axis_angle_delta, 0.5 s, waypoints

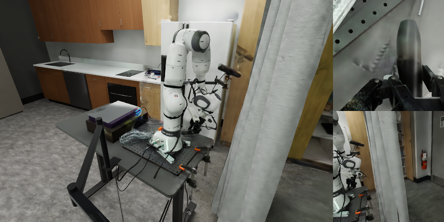R 229 -18 36, -12 46 -88, 65 70 29, 40. Camera -782 -490 727, 74 51 -43, 57 -82 0

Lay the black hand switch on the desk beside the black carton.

position: 1.0 -1.6 19.8; rotation: -0.43 -0.80 -0.43 3.7; gripper: 0.0
